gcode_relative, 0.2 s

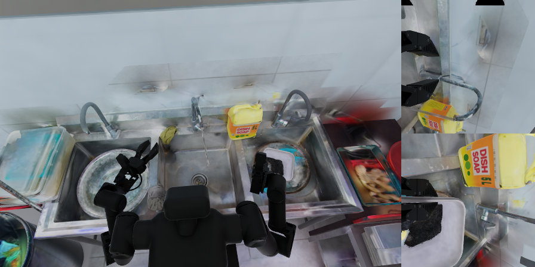R 363 -416 151, 68 -36 -64, -36 -92 13, 10. L 460 177 272, 87 -47 -14, -44 -88 19, 50. Camera -118 -50 1254, 53 -3 -84, -8 -100 -2

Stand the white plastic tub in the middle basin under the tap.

T1 G91 G1 X4.7 Y56.0 Z-0.9 A0.4 B0.2 C8.2 S0.0
T2 G91 G1 X-16.6 Y-23.0 Z15.6 A-3.1 B1.0 C-5.4 S48.3
